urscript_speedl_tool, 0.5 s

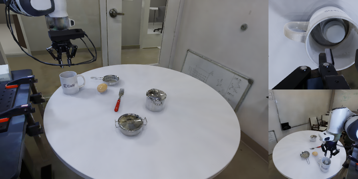R -315 312 720, 0 100 0, -81 0 -59, 30. Camera 464, 3 52 86, 100 -5 0

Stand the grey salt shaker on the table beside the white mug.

speedl(in_tool([0.003, -0.003, 0.026, 0.00, 0.01, 0.17]), a=5)
rq_move(151)
